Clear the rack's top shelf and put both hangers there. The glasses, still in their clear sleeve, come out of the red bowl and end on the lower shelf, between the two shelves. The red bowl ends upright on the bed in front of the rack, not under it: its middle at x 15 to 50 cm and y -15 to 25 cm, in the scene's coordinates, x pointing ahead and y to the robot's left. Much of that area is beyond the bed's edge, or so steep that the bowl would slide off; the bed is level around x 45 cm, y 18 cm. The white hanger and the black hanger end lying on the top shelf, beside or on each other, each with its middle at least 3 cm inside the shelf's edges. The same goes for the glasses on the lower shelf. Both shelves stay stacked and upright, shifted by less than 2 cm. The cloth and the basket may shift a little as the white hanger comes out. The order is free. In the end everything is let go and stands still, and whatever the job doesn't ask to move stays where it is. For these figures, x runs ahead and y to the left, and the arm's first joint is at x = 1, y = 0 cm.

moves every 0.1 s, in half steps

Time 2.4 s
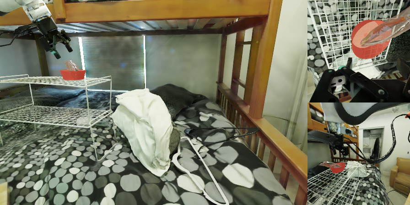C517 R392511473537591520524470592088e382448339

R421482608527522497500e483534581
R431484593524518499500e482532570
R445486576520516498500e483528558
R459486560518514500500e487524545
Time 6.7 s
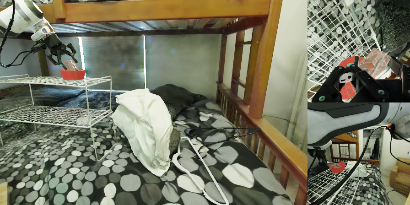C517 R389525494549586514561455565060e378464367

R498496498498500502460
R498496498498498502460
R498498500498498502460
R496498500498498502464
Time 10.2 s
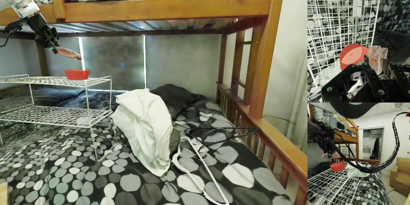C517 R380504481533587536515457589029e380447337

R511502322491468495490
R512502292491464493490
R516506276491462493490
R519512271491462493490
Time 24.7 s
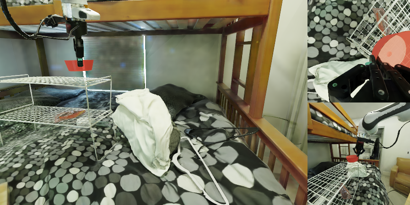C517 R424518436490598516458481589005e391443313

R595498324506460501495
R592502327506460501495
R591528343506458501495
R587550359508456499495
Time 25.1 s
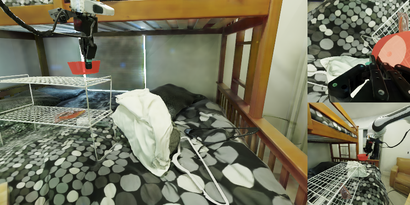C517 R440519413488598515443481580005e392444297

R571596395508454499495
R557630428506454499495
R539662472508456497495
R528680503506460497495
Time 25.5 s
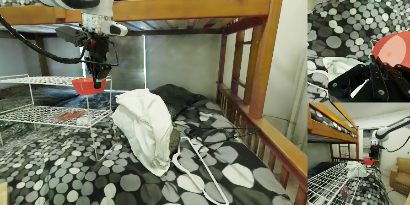C517 R449533401485598515430479569005e394446292

R521690525507462495495
R520694537504462496495
R523694541504464496495
R532694540504466496495
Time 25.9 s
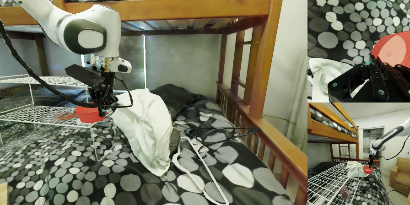C517 R449563405481597515418476553005e398445310

R538690535503470492495
R545688529501472490495
R550680522499476488495
R552670520497480488495
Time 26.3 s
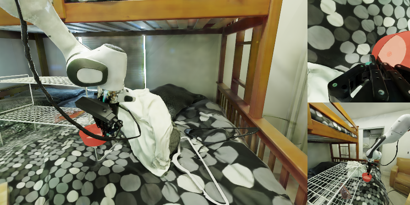C517 R450588408479597515413475542005e396449338

R548650518497484488495
R543632515499488490495
R537606512501492492495
R533584510505494495495
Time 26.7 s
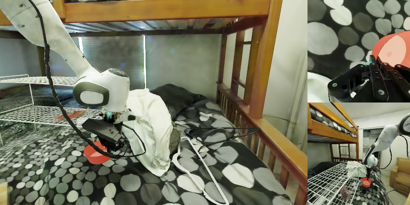C517 R452606409481598511410478538005e396458357

R531560510504496496495
R527544509506498497495
R525534509507498495495
R523530509507498495495
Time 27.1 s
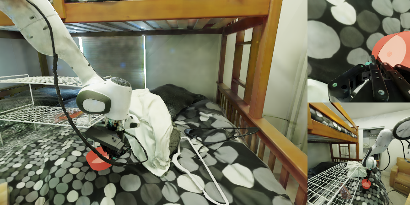C517 R453614409481598511410478538005e398463363

R521522507505498495495
R521514507505498495495
R521510507505498495495
R519506506504500496495
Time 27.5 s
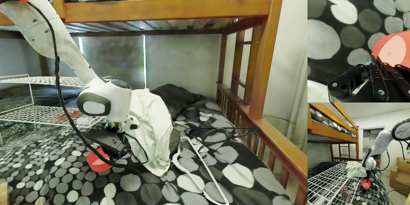C517 R453615410481598511410478537005e398464365

R520506504504500496495
R520506504504500496495
R518506502
R512504501
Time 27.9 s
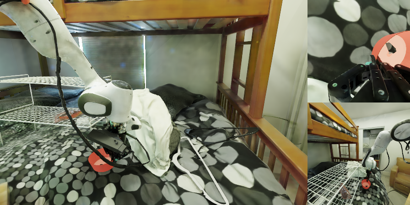C517 R455616410482598512410479537005e399465365

R506502501
hold
hold
hold
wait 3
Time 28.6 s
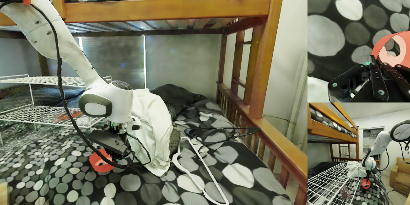C517 R456616410483598513409479537005e399465365

R498498500500500500527
R498498500500500500527
R498498500500500500525
R498498500500500500515
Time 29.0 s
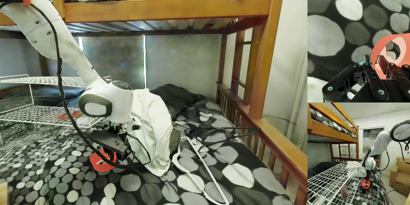C517 R456616410483598513409479537026e399465365

R502478496500500500507
R505456495
R516420486
R523388478
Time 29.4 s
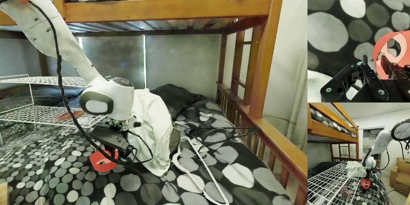C517 R459612410485598513408481535033e399463363

R541380458498496498500
R553386440496492498500
R578410414491486495500
R600434399487480492500
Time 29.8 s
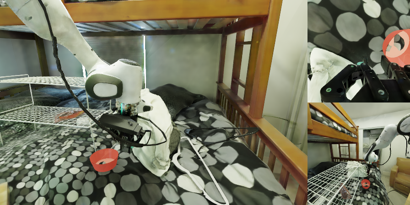C517 R472597404490599511406487530033e400456354

R620454399485478490500
R638464407485472488500
R655476433485470488500
R668488455485468488500
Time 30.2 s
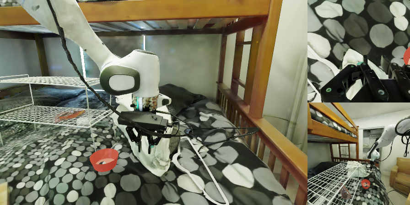C517 R492591392498600507402496519033e406457351

R674510492485468492500
R675530520484468496500
R671548552486470500500
R669558570488472503500
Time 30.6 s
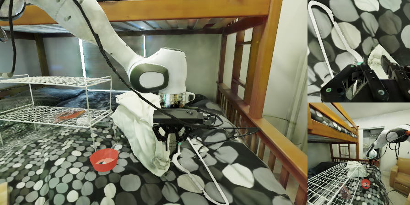C517 R517591395502600504400502505033e417467358

R664562579490474503500
R660560581492476503500
R643554573491480505500
R628546563491482505500
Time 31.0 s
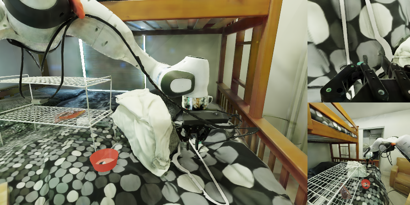C517 R537598406502600503400502495033e432486364

R603536546492484503500
R585530534492486503500
R556520519492490501500
R533512508492494501500
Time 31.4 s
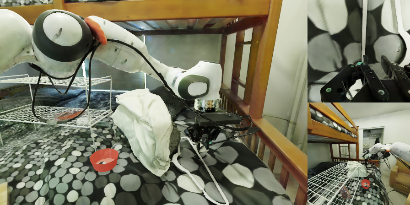C517 R548602412501600503401501489033e442501363

R518506498492498501500
R507502495492498503500
R503500490492500503500
R501500488492500503500
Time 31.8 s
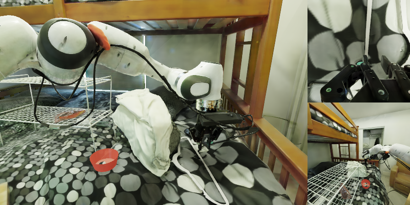C517 R550602413501600502401501487033e444505363

R501500488494502501500
R501502492
R498502498
hold
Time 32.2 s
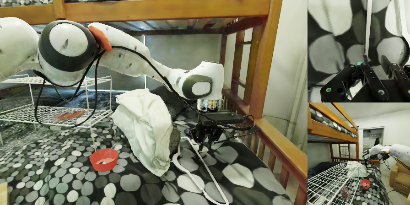C517 R550602412500600500401500488033e445506362

hold
hold
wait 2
R502520496
R507542493
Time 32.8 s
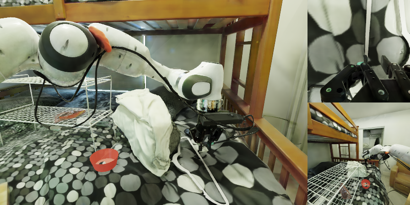C517 R550603412500600500401500488033e445507362

R511568491
R517586490
R521580494
R522570499
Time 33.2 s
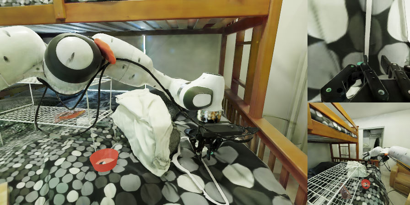C517 R549614409498600499401498488033e447513361

R522548505
R519532508503498494500
R517520510503498494500
R515514508503498494500
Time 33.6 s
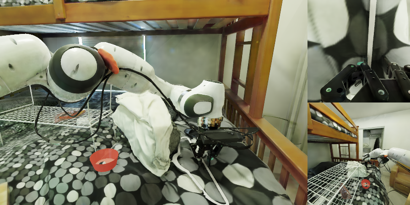C517 R550619409498600499401498488033e448517361

R515514508
R513514506
R513512506
R514510504
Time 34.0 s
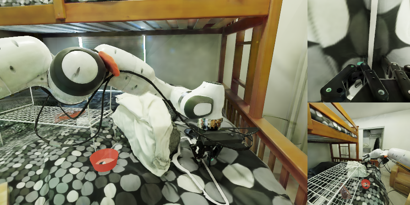C517 R550620410498600499401498487033e448519360

R513506506
R513506506
R512506503
R510506503
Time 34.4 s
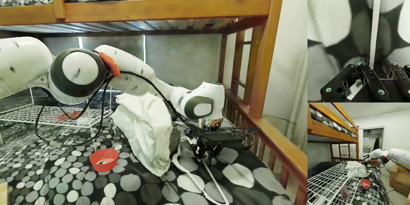C517 R551620410499600499401499487033e448519360

R506506501
R502506500
R502506500
R500506498
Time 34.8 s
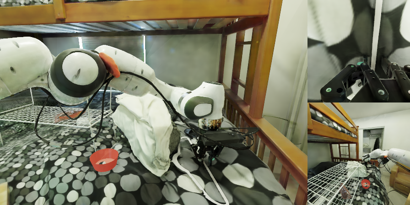C517 R552620410500600500401500487033e448519360

R500506498
R500506498
R500506498
R500506498
R500506498
R500506498
R500506498
R500506498500500500468
R500506498500500500468
R498504498500500502471
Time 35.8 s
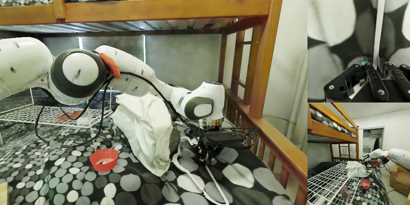C517 R553620410501600500401501487015e449520360

R492504499500500504481
R490504499500500504490
R490504499498500504491
R498492484498500504491
R506482466
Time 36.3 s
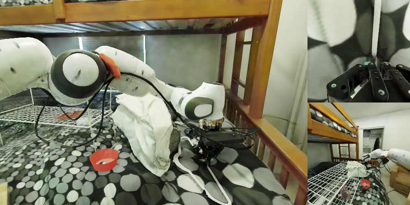C517 R553620410501600500401501487009e449520359

R519464440
R530448415
R530406399
R520368394
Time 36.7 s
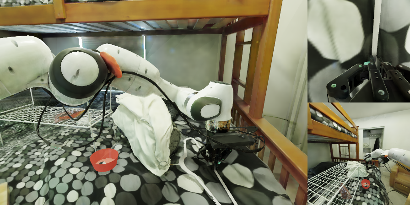C517 R559617400503600499401503489009e451517356

R505346406501496506491
R487336418501494506491
R473356436501496508491
R466382450501496508491
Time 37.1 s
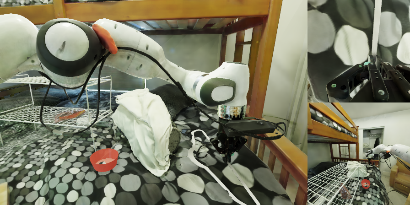C517 R564599390504600500401504490009e451505352

R462420465501496508491
R463450476499494508491
R466466482499494508491
R467472486499494508491
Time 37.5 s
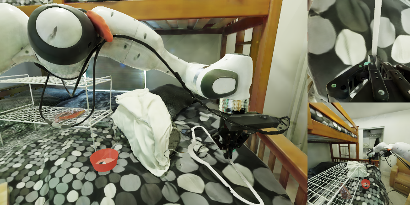C517 R563595387503600500401503490009e450500352

R469470490499494506491
R473466493499494506491
R475468493500496504491
R481472490
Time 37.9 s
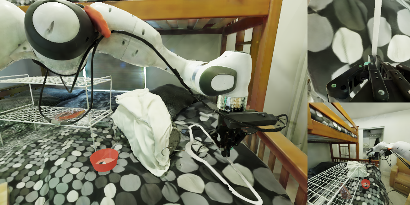C517 R561592388501600500401501487009e449498352

R487484488
R493496489
R499506494
R502510498
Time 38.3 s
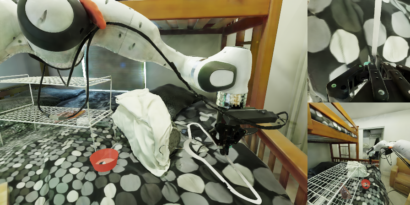C517 R559590386500600500401500487009e447494352

R506508503
R507504505
R509502505
R509502505
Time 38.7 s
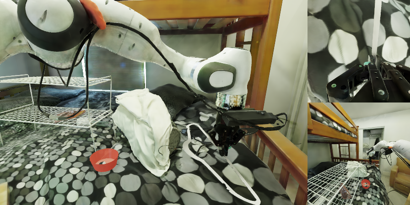C517 R558591386499600499401499487009e447494352

R510502503
R510502503
R510502503
R510502503
R508502503
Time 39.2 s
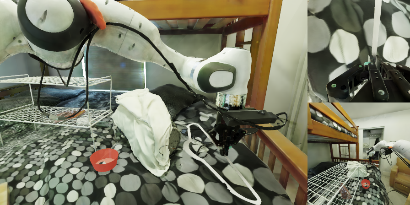C517 R559590386500600500401500487009e447494352

R506504503
R506504503
R504504500
R504502500
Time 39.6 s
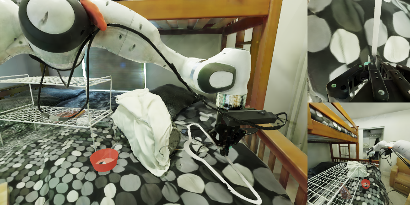C517 R559591386501600499401500487009e447495352

hold
hold
hold
hold
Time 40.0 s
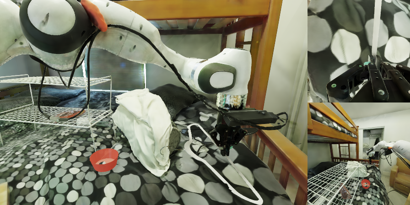C517 R560591386501600499401501487009e448495352

hold
hold
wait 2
R490480499502504502491
R484458496502506502491
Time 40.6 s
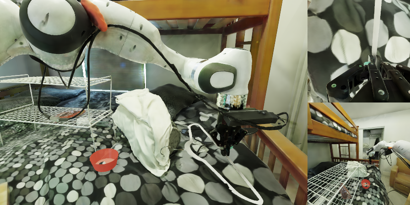C517 R560590386501600500401501488009e447495352

R471414491502512502491
R455372485500516502491
R436334477500520504491
R419314470499522506491
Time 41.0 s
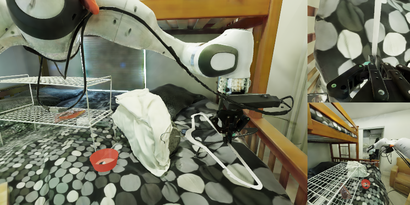C517 R560575386503600500400503496009e444487350

R401312472499524506491
R388320473499526508491
R367338483499530508491
R352352493499532508491
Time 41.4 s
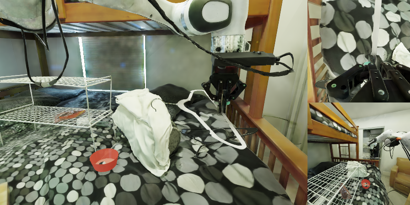C517 R550547384503600500400503510009e434471347

R332376507499536506491
R317392517499536506491
R302418527499538506491
R291438534501538508491
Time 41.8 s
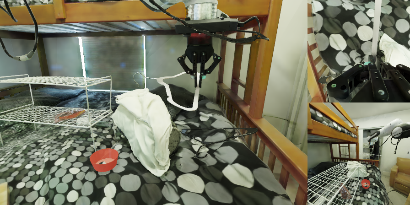C517 R533530389503600500404503526009e420458342

R286454536501538506491
R286462536501536506491
R288466538501536506491
R290466540502536504491
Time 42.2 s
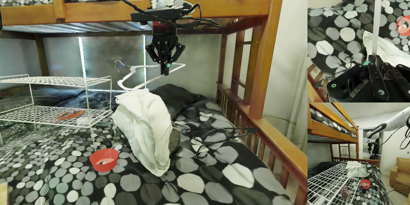C517 R504521399501600500412501548009e404448331

R292468540500538504491
R296470541498538502491
R300474541496538502491
R304478542494538499491
